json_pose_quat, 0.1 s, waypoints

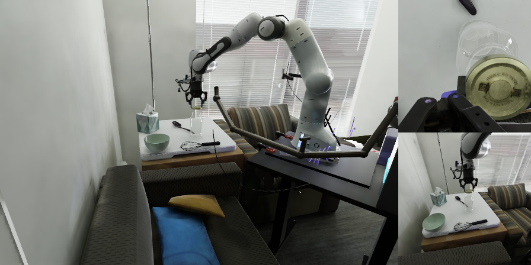R 662 112 210, -3 -1 -100, -70 -72 3, 64. Camera -276 1161 584, 61 -70 -36, -75 -66 1
{"arm": {"position": [0.662, 0.112, 0.210], "rotation": [0.010, 0.927, -0.376, -0.012], "gripper": 0.064}}

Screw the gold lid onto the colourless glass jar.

{"arm": {"position": [0.663, 0.110, 0.196], "rotation": [0.001, 0.926, -0.378, 0.001], "gripper": 0.025}}
